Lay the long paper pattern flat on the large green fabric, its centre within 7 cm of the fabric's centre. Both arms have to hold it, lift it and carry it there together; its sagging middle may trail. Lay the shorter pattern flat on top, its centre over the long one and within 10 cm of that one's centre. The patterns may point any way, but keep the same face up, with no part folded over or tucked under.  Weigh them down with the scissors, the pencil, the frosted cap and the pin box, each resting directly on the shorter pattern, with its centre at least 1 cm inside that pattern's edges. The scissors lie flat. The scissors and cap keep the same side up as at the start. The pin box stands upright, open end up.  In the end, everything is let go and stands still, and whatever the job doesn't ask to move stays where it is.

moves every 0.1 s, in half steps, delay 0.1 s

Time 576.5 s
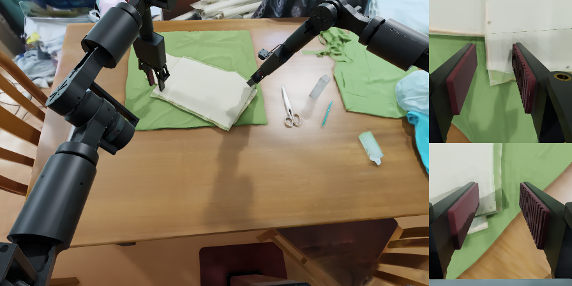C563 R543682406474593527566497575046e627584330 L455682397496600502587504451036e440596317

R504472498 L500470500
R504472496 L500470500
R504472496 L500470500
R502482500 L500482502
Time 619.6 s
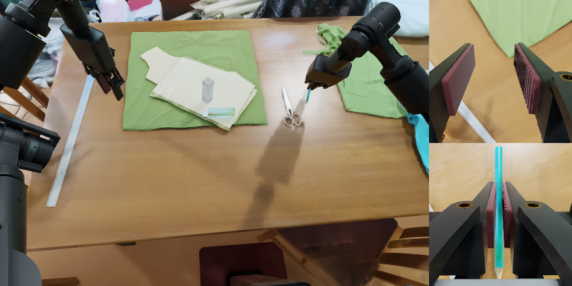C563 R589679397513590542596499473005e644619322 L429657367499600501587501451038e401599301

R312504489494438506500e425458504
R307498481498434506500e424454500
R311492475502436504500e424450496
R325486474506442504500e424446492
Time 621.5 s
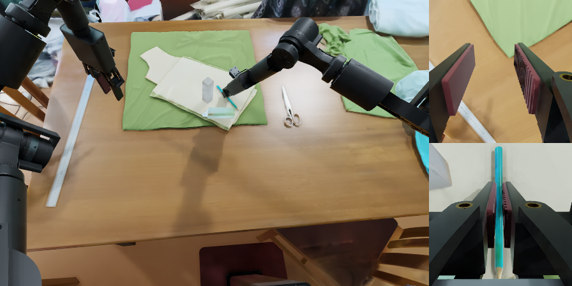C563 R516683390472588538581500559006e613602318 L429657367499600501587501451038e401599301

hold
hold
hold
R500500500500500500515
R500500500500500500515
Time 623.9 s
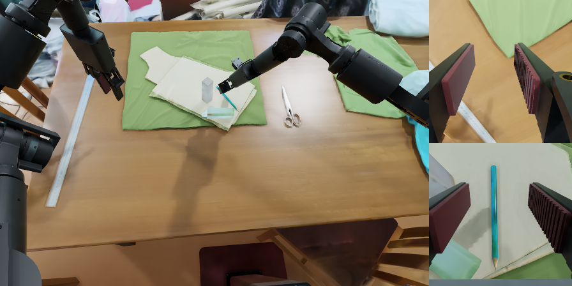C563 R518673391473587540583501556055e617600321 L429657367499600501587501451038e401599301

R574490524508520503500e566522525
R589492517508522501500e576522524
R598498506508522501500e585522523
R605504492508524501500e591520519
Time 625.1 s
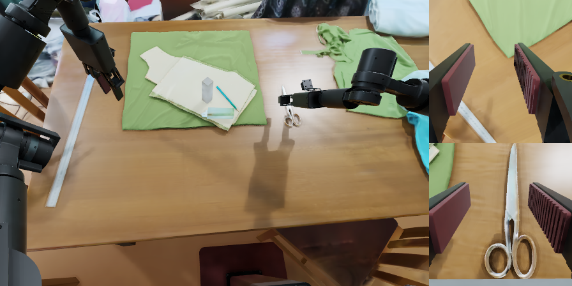C563 R571677381489581558599501517055e660609329 L429657367499600501587501451038e401599301

hold
hold
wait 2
R504510502500502500494
R506522502500502500494
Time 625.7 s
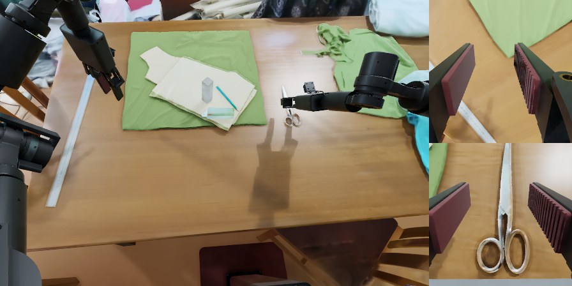C563 R573678381490581558599500517055e662609328 L429657367499600501587501451038e401599301

R508528503500502500488
R506528502500502500493
R504528500
R502528500
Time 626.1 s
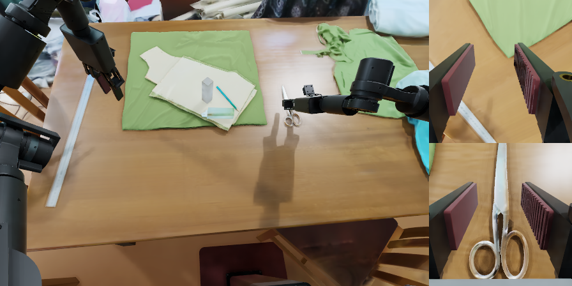C563 R574683382491580559599500515042e662611327 L429657367499600501587501451038e401599301

R500520500
R500512500
R500510500
R500508500498500500492
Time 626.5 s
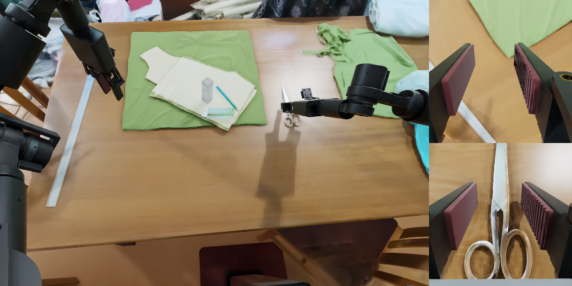C563 R574686382491580559599500515042e662613326 L429657367499600501587501451038e401599301

R500502500500500500492
R500500500500500500484
R500500498500500500484
R498500500500500500484
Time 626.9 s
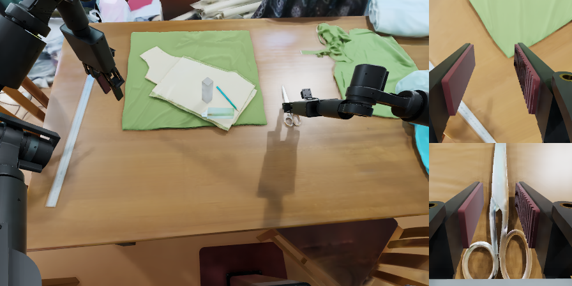C563 R574687382491580559599500515026e662613326 L429657367499600501587501451038e401599301

R498500500500498500487
R500500498500500500488
R500502498500500500493
R500502500500500500493
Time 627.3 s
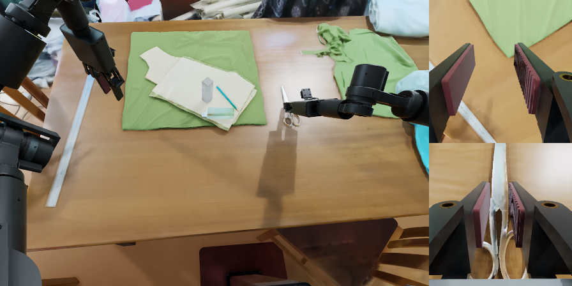C563 R574687382491580559599500515017e662613326 L429657367499600501587501451038e401599301

R500490500500500500493
R500478500
R500472500
R500470502
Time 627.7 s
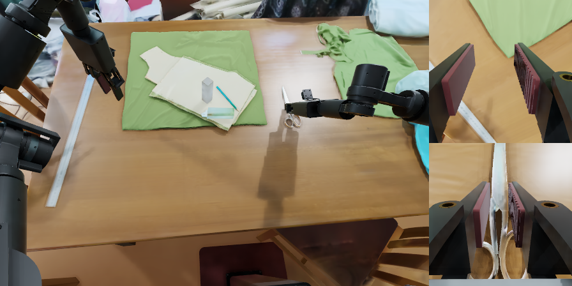C563 R574686381491581558599500515017e663612327 L429657367499600501587501451038e401599301

R498468502
R500468502
R500470502
R498470502
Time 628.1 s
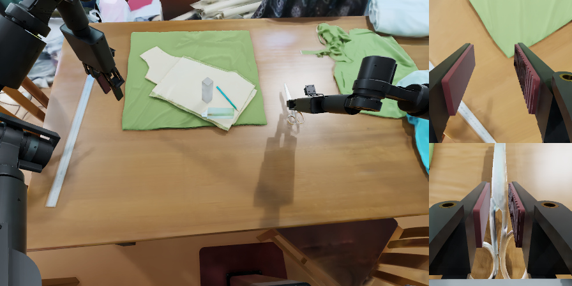C563 R575680381491581558599500515017e663610328 L429657367499600501587501451038e401599301

R498482502
R500492502
hold
hold
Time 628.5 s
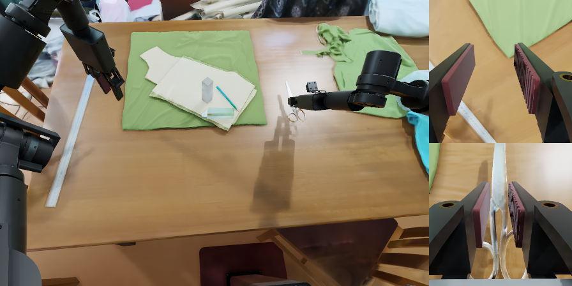C563 R575677381491581558599500515017e662608329 L429657367499600501587501451038e401599301

hold
R494500504e494500502
R483502509498494498490e488498501
R467504513496488498490e482498503
R450504520494484498490e474496502
R438504525494480498490e464496503
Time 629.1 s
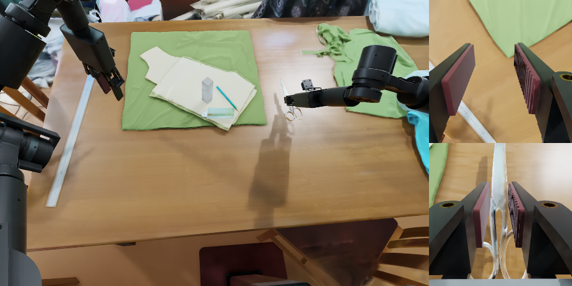C563 R570678383489582556597498522017e660608329 L429657367499600501587501451038e401599301

R428504528494478500490e460494501
R419504530494476500490e456492501
R413500531496474502490e452490500
R411498531496472504490e452490498
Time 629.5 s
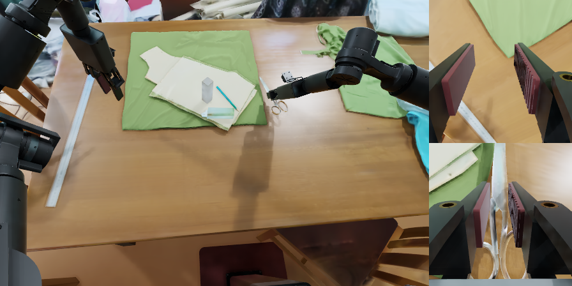C563 R555679389481585549591497541017e651606329 L429657367499600501587501451038e401599301

R413496531498472504490e450490498
R415492532500474506490e448488496
R419492530502476506490e450486496
R428492528502478506490e452484494
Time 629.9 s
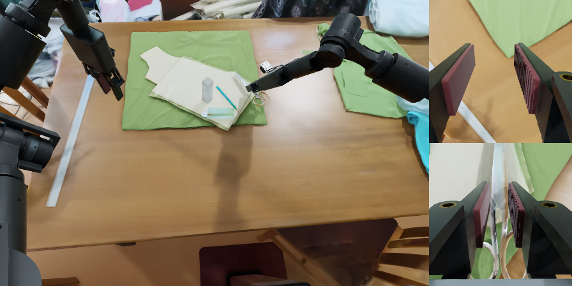C563 R537678396469584543580499560017e641604329 L429657367499600501587501451038e401599301

R436490525504482504490e454486492
R446490522504486504490e460488493
R457494517504486504490e470490494
R469494514502492504490e478492496
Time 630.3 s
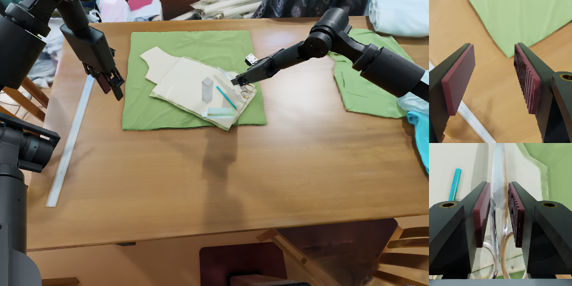C563 R524677401460582541570499571017e633602328 L429657367499600501587501451038e401599301

R483496509502496502490e486494497
R492498501e494498500
hold
hold
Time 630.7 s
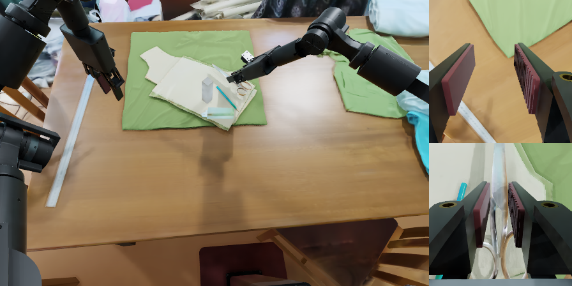C563 R521676403458581540568500573017e630601327 L429657367499600501587501451038e401599301

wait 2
R500518500e496506496
R500552500e491518489
R500562498e489522487
R502536498e493512491
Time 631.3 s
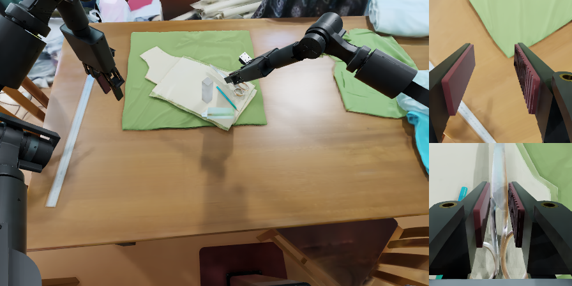C563 R520680404456580541568500573017e629602326 L429657367499600501587501451038e401599301

R502510500
hold
hold
hold
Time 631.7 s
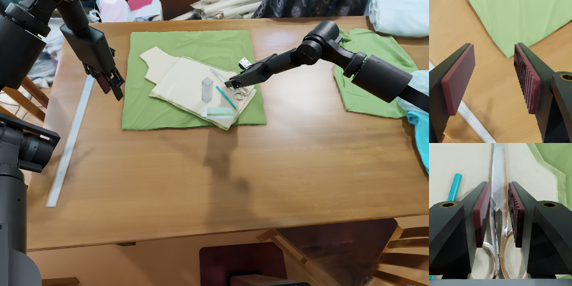C563 R520683403457580541568500573017e629603325 L429657367499600501587501451038e401599301

R500500500500500500518
R500500498500500500518
R500500500500500500515
hold
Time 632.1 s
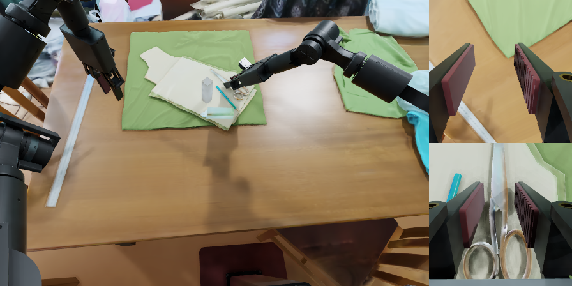C563 R520683403457580541568500573031e629603325 L429657367499600501587501451038e401599301

hold
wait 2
R500488500
R500476500
R500472500
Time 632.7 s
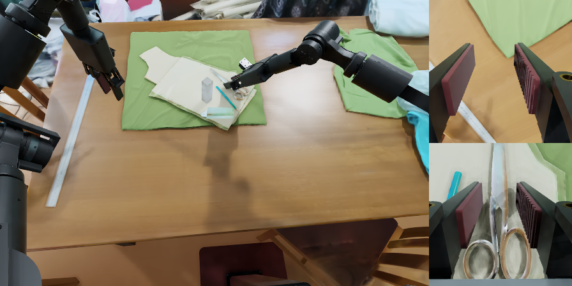C563 R520683403457581540568500573032e629603326 L429657367499600501587501451038e401599301

R500470500500500500523
R500470500500500500523
R500470502500500500517
R500482502
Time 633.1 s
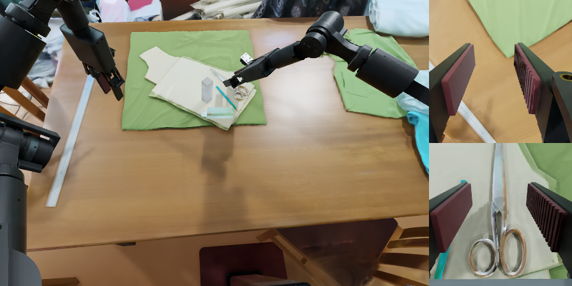C563 R521677403457581540568500573053e630601327 L429657367499600501587501451038e401599301

R500494502
hold
hold
R509494493496500498500e502490504
R534478475489500489500e511460517
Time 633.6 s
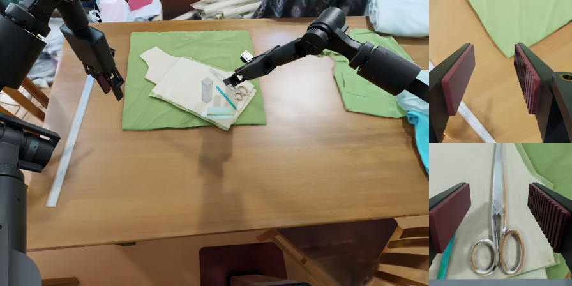C563 R521676403458581540568500573054e630599328 L429657367499600501587501451038e401599301

R570456455480498478500e520426528
R601438440474498472500e528406530
R617426437474500470500e534400527
R611430442478500472500e531410518
